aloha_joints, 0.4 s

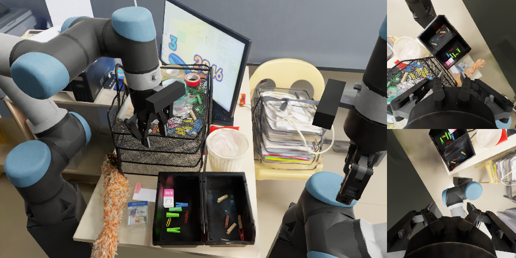R joints -160 -141 105 -49 -90 19, -128 -327 409, 0 -8 -100, 91 -41 3, 85. L joints -216 -116 117 -96 -92 22, 46 55 301, -5 -7 -100, -82 58 0, 48. Camera -448 -87 794, 73 6 -68, 10 -99 2
[-3.768, -2.023, 2.047, -1.677, -1.602, 0.376, 0.56, -2.800, -2.465, 1.830, -0.852, -1.574, 0.334, 1.00]

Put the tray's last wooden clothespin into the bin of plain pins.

[-3.613, -1.891, 1.956, -1.696, -1.614, 0.685, 0.56, -2.800, -2.465, 1.830, -0.852, -1.574, 0.334, 1.00]
